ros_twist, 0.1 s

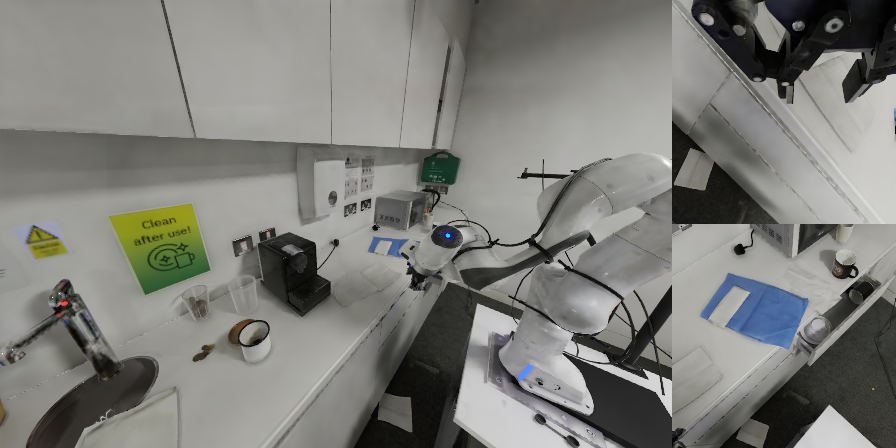R 402 107 125, 33 -45 -83, 53 -64 56, 50. Camera 220 784 605, 61 -71 -35, -76 -65 0

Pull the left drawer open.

twist: {linear: {x: -0.011, y: 0.074, z: -0.251}, angular: {x: -0.90, y: -0.40, z: 0.61}}
gripper: {position: 0.050}
